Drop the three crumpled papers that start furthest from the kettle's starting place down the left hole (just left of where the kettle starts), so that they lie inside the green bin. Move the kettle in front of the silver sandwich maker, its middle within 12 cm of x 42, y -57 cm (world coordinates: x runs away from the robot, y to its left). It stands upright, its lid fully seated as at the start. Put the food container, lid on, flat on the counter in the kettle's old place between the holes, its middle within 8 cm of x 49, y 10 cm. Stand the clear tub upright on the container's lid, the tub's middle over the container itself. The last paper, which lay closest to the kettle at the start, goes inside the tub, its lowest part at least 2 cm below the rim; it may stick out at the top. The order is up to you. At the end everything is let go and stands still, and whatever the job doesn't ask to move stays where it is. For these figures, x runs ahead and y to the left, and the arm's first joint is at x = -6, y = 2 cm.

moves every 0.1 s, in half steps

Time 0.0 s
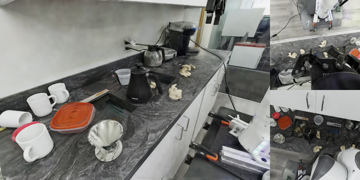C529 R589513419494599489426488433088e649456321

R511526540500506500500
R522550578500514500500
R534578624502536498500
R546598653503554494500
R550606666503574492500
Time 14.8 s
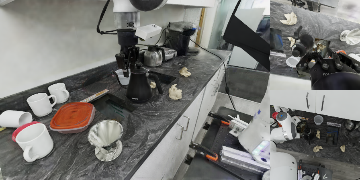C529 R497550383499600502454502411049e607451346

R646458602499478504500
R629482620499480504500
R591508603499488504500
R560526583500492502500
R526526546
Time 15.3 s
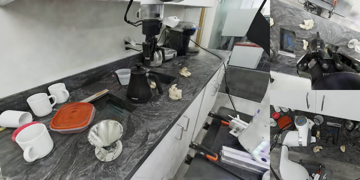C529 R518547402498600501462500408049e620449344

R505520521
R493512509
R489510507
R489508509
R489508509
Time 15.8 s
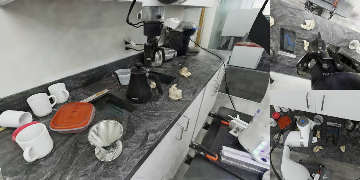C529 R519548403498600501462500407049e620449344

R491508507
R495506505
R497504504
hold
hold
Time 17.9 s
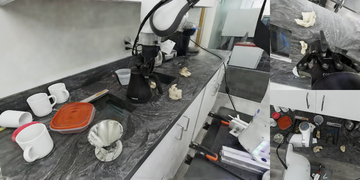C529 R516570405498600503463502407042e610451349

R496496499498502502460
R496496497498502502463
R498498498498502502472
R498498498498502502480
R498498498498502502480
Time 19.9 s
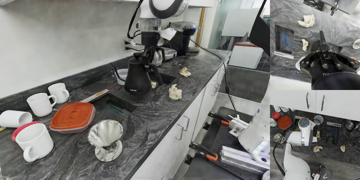C529 R516557405497600501462499407020e615450347

hold
R502506502
R500506502
R500506502
R500506502
R500506502
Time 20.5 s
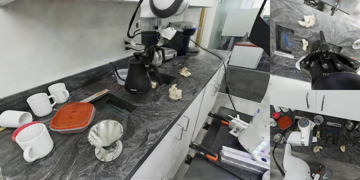C529 R516557405497600501463500407020e615450346

R500506502
R500506502
R500504502
hold
hold
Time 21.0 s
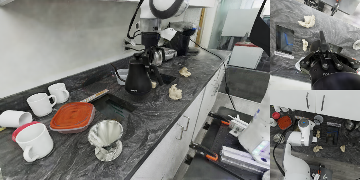C529 R516558405497600501463500407020e615450347

hold
hold
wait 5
R511462508502502502490
R524424513500504502490
R555398540500512502490
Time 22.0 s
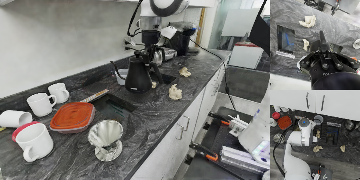C529 R517554407497600502461500408020e616450346

R585382560500516500490
R614396584500522500490
R628416598498526500490
R635444605498528498490
R633464607498528498490
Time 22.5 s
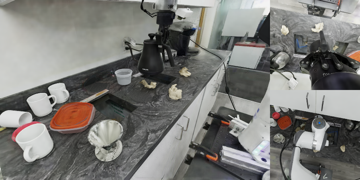C529 R536539424496600503446501416020e627449343

R629478608498528498490
R625486607496530497490
R625492609496532497490
R622496611496532497490
R620504617496532497490
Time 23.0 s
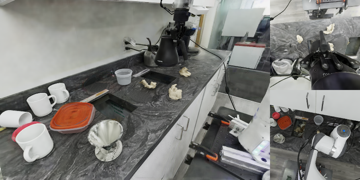C529 R558537444496600504429500429020e629449344

R617510619496534497490
R615516622496534497490
R612520626498534498490
R608524627498532500490
R604528629498532502490
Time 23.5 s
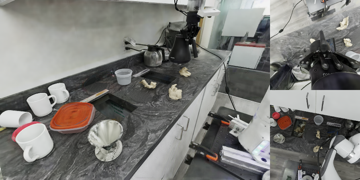C529 R583540465499600504414501449020e625450351

R604532631498530502490
R603534633498528502490
R605540633498526502490
R607542633498524502490
R609548634500520500490
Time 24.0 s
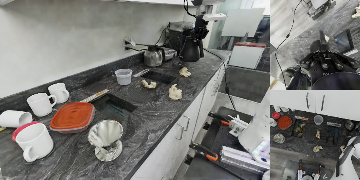C529 R605546485499600504405500469020e616453366

R609552634500516500490
R610560632500510500490
R610568630
R590576609
R569582588
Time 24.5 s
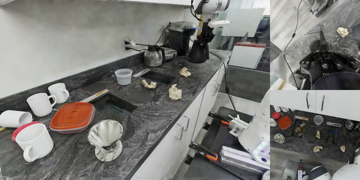C529 R628556505501600505402502478020e611464386

R533576559497494504490
R507566539499494506490
R493552525499494508490
R490544517501496508490
R494528513501496508490
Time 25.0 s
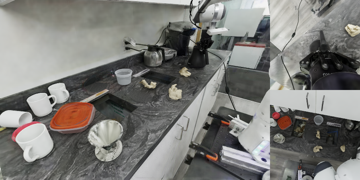C529 R632569511503600503403503477020e609471395

R496516512501496508490
R497514508501496508490
R497512506501496508490
R497512506501496508490
R497512506501498508490
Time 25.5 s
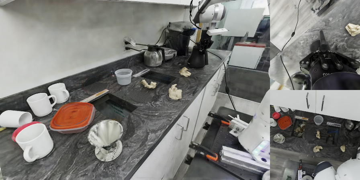C529 R632569512501600504403502476020e609472395

R499512506499498506490
R499510504
R498510502
R496508499
R497508496
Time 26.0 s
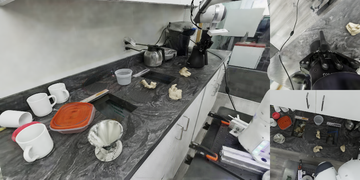C529 R632570513499600505403501476020e610472396

R497508496
R499506494
R499506494
R499506494
R499506494
R499506494
R499506494498500500526
R499506494498500500526
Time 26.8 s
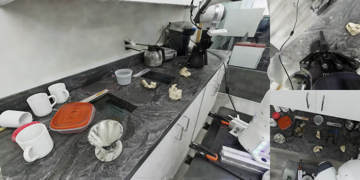C529 R632570513499600504403501475020e610472396

R499506494498500500526
R502500498500500500518
R505460493502500500510
R508420485
R492404469502496500500
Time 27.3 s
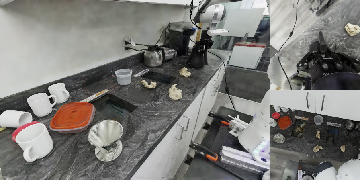C529 R631568512498600503403499475046e610472395

R476398452502490498500
R436416423501464496540
R400438400501440496540
R382474385499420496540
R376498383498408498531
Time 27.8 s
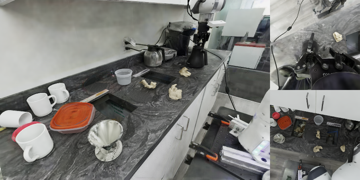C529 R619556504498600502411499454066e610464386

R388524390500404498522
R396542399502402498513
R402568404504404497505
R402586406506404497500
R424598421506428497500
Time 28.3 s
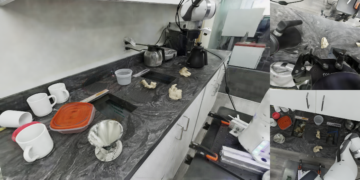C529 R594568486498600497458497410088e609459377

R444602436506452497500
R477568461506474497500
R496534481506486497500
R505508495506492497500
R506496501508494499500
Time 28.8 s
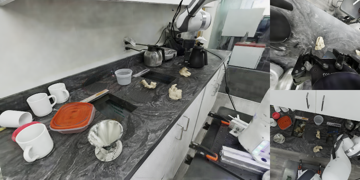C529 R589579479499600497471497404088e607459376

R506494503508496499500
R506494501508496499500
R506494497504498499500
R505494493
R503492494
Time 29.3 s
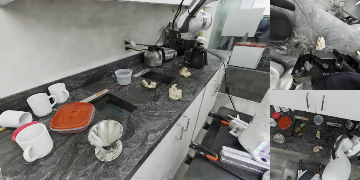C529 R589579480500600499473499404088e607459376

R501494496
R500496498
R498500498
hold
hold
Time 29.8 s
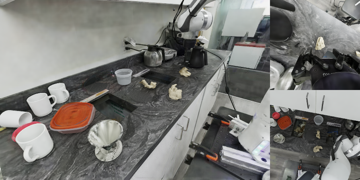C529 R589579479499600500473500404088e608458375

hold
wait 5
R499534504500498498500
R501566504500494498500
R501592504
R499606504
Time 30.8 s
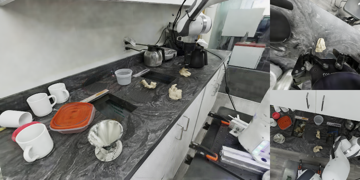C529 R590585479501600500474501404088e606460377

R495600505
R493588507
R493558507499498506500
R495532507499498506500
R495514507499498506500
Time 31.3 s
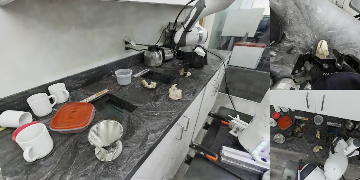C529 R590598479503600500474501403088e602464383

R495504507499498506500
R495504505499498506460
R495504505499498506460
R497504506499498506460
R497502506499498504460
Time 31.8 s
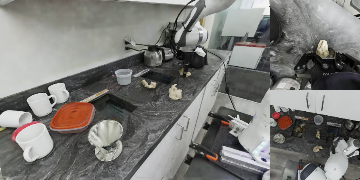C529 R590598479501600500475500403062e602464383

R497502504500498502460
R497502504500500500460
R498502502500500500460
R498502502500500500460
R500502500500500500460
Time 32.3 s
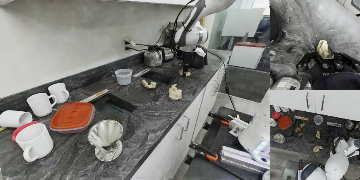C529 R589598480500600500475500403053e603464383

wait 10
R496478497
R493456493
R460436468
R429422442
R395418407
R376422383
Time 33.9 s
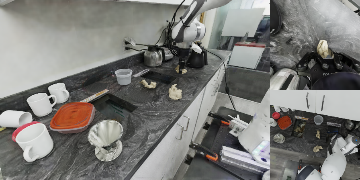C529 R581591478499600502476501403053e603462379

R369434365496504497490
R371442360497504496490
R375452360497504496490
R379458363499506496490
R383464365499506496490
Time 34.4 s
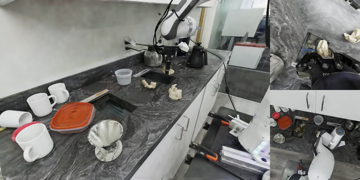C529 R549583455498600501476500403053e602456367

R384470368499506496490
R384474372499504494490
R384478374499504494490
R383484377501504494490
R383486381501506494490
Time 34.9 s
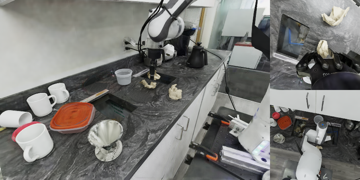C529 R525581434497600499475499403053e599455361

R380490389501506492490
R377496395501506492490
R372506398501504492490
R368516402503504492490
R366522403503504490490
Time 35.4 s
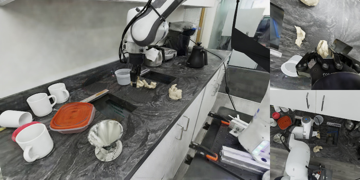C529 R497581409496600499475498403053e590458358

R365526405503504490490
R367532412503504490490
R368536416503504490490
R399542440503504490490
R428546464505504493490
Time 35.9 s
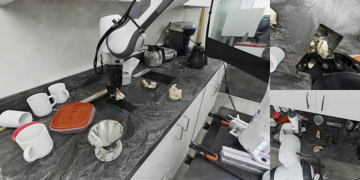C529 R475586392497600498475497403053e577465357

R463534489505504493490
R485518504505504493490
R497502510507504495490
R501492508507504495490
R505490509507504495536
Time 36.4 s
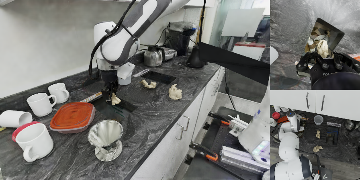C529 R470591390498600498474497404053e571469358

R505492507507504495536
R508494503505502495536
R506496501503502496529
R504496499503500496520
R504498501500500498511
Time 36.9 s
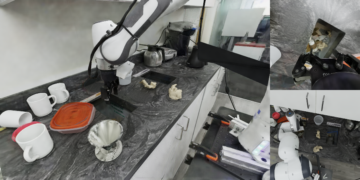C529 R470590390500600500473500404087e571469358

hold
hold
hold
hold
hold
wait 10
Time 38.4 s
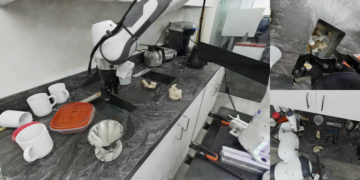C529 R471590391500600500473500404088e571469358

hold
R545490508500508500500
R590482518500518500500
R645472531500544500500
R679464538502566502500
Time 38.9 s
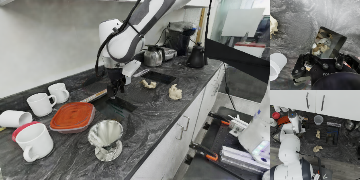C529 R481590394502600499462500407088e577465357

R695460538503586504500
R697462532503596504500
R694466526503602506500
R689470523503604506500
R688468525505604507500
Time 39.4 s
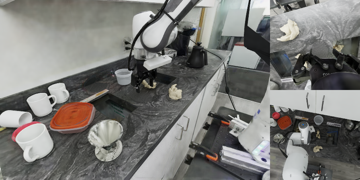C529 R515584402503600498417501445088e599454353

R692466530505604505500
R693460534507592505500
R693456536507580505500
R660468527507552505500
R627482517508530503500
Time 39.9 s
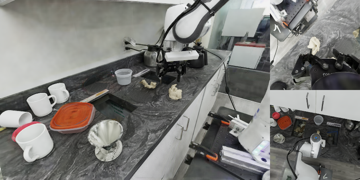C529 R547580409501600497400500491088e622449346

R578490506506514501500
R542496502506508501500
R518496502506504499500
R511496508506504499500
R509496511508504499500
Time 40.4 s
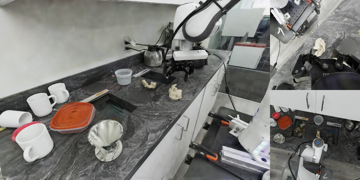C529 R554579409500600497400500494088e629449343

R509496511508504499500
R507496509506504499500
R503496506
R499498504
hold
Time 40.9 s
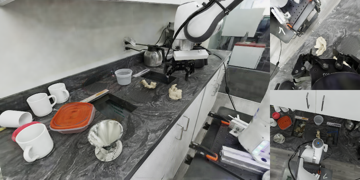C529 R555578410500600500400500496088e629449342

hold
hold
hold
hold
R500534500500506500500
R500568502500512500500
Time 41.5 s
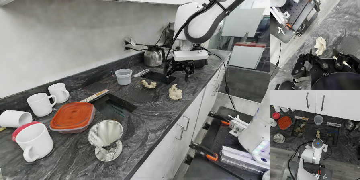C529 R555579410500600501400500497088e629449342

R502596500498510500500
R502612502498508498500
R499604504496506497500
R497594506496504497500
R495564507
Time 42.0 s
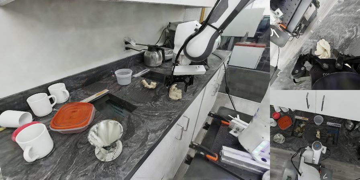C529 R556595409500600502400500501088e618450349

R495538507
R493520505
R491508507
R491504507496500499460
R491504507496500499460
